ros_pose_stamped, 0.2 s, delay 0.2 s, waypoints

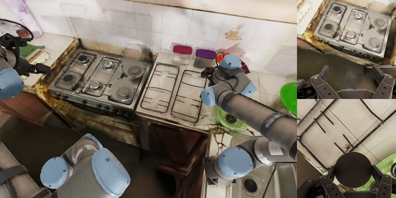R 384 -385 147, 7 4 -100, 44 -90 0, 76. L 368 442 435, 48 1 -88, 0 -100 -1, 88. Camera -139 -22 956, 55 -1 -83, -5 -100 -2
right_pose: {position: {x: 0.3840, y: -0.3852, z: 0.1474}, orientation: {x: -0.973, y: -0.226, z: -0.038, w: 0.011}}
right_gripper: {position: 0.0761}
left_pose: {position: {x: 0.3680, y: 0.4417, z: 0.4350}, orientation: {x: -0.969, y: 0.000, z: -0.246, w: 0.003}}
left_gripper: {position: 0.0876}

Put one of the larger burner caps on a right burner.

right_pose: {position: {x: 0.5232, y: -0.2069, z: 0.1452}, orientation: {x: -0.966, y: -0.255, z: -0.038, w: 0.012}}
right_gripper: {position: 0.0626}
